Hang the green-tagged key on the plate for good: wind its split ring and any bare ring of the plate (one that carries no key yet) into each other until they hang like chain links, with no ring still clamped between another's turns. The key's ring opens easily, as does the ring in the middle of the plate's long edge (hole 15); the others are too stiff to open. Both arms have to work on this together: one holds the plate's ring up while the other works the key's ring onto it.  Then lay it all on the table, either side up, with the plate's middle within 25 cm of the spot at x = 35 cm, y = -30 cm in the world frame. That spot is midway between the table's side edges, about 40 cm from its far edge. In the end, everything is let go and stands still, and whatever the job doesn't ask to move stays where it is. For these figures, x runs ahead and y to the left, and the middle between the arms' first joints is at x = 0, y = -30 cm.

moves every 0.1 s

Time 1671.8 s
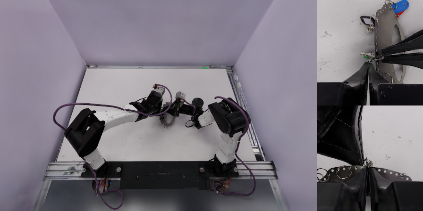C559 R506688357403503526526504597002 L505690362538573556589487456003

L500500496
R502500502 L500500496
R501500502 L500500496
R501500502 L500500496
R501500502 L500500496
R501500502 L500500496
R501500502 L500500496
R501500502 L500500497
R501500501 L500500497
L500500497
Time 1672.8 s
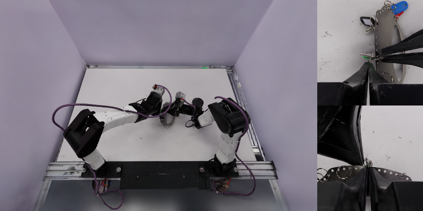C559 R506688356403503526526504597002 L505690362538573557589487456003

L500500497
R501500501 L501500498
R501501501 L500501498
hold
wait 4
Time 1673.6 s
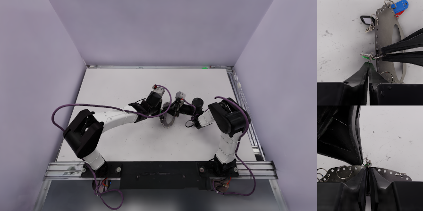C559 R506688356403503526526504597002 L505690361538573557589488456003

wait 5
L502500500
L503500500
L503500500
L503500501
L503500501
L503500501
L503500501
L503500501
L503500501
L502500501
L502500501
L502500501
L502500501
